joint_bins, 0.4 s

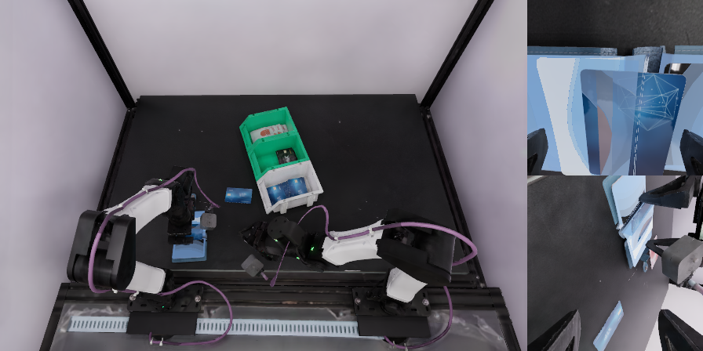R joints 69 94 34 28 1 -90, 154 83 84, 32 78 -54, 20 50 84, 50. L joints -9 82 38 -46 -1 77, 203 272 30, 2 1 -100, -100 -7 -2, 86. Camera -170 11 970, 51 3 -86, 2 -100 -2

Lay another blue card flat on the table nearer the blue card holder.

129 128 127 130 129 130 148 130 128 127 129 128 129 255
